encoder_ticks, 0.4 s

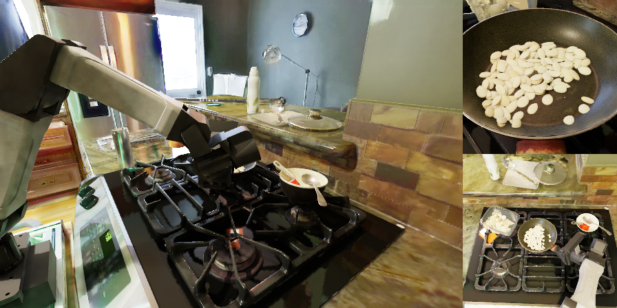R joints -27 120 88 -38 -62 -63, 450 -85 91, 55 70 -45, 77 -64 -5, 27. Camera 173 -548 381, 53 77 -36, 82 -57 -1
1738,3410,3054,1615,1348,1326,27

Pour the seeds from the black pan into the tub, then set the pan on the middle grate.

1797,3160,2864,1929,1500,1684,0
